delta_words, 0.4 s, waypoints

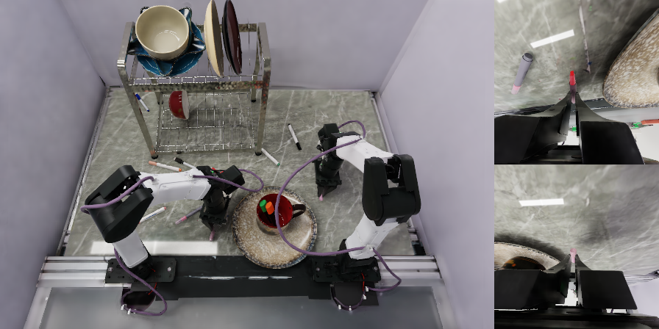R 266 917 437, -4 100 0, 100 4 -3, 10. L -87 929 317, 4 100 -1, 97 -4 -25, 10. Camera 956, 2 86 51, 100 -2 0

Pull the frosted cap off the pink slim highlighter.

R right 10 down 24 near 10 tipnear 2 ccw 3 tipright 2 close 10 L left 6 down 12 away 4 tipaway 1 tipleft 2 close 10
